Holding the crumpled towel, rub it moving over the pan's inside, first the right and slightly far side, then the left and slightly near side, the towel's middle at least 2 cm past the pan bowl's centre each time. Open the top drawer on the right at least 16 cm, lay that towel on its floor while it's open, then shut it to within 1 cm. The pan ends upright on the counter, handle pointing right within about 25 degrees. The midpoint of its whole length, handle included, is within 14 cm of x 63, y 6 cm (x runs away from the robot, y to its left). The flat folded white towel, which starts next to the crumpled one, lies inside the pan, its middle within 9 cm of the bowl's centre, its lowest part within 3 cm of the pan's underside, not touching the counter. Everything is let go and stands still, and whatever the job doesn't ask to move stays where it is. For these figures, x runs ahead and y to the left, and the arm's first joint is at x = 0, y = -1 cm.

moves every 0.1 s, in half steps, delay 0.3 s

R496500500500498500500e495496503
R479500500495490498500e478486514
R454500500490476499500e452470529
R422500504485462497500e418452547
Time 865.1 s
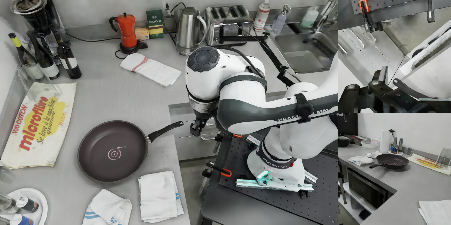C554 R531669358516597517445523420088e635573325

R392506511481452494500e381440567
R367518520478444494500e344434582
R347536533477436492500e313438595
R336558546476432490500e289450601
R332580559480432488500e272470604
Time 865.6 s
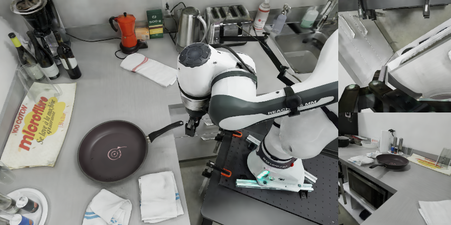C554 R523669358513598514460518410088e626569329

R336602571483432489500e266494598
R344618578487434489500e271516590
R359628584490438490500e283536579
R378628582494444489500e306550567
R398618576497450490500e334556551
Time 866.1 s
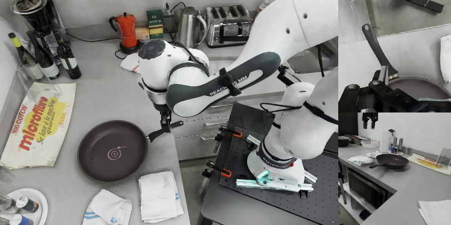C554 R497680367512599506500506400088e596562344

R419598565499460494500e371554538
R440566549501470497500e411542525
R457534530502480499500e448526513
R471510518503488501500
R479496511504492503500
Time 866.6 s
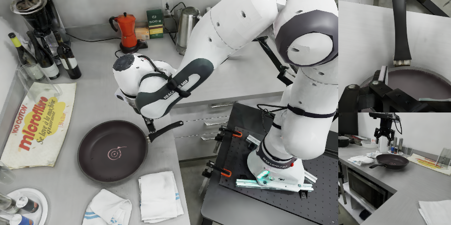C554 R481702379517598505530500404088e566569355

R485492510504494503500
R488492511505496502500
R490494510
R492494507
R496498505
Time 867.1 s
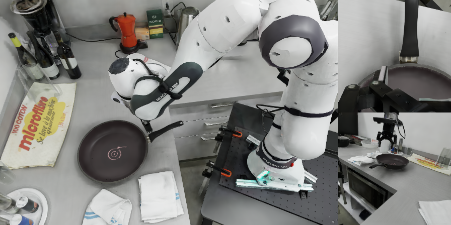C554 R477706381517598505535499406088e561571357

hold
hold
hold
hold
hold
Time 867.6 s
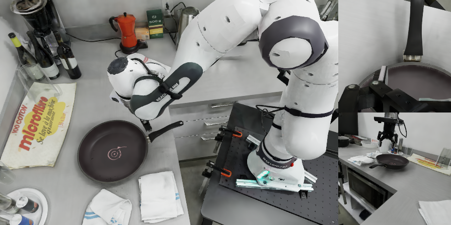C554 R476705382517598508536501407088e560571356

R504510500500500500471
R510520501500500500471
R524546507500500500473
R540568510500500500484
R539560509498500501495
R543568508
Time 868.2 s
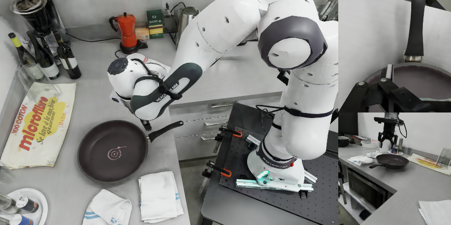C554 R476706383516598508537501407070e560572357

R543570508
R539560509
R536562508
R529556507
R526552506
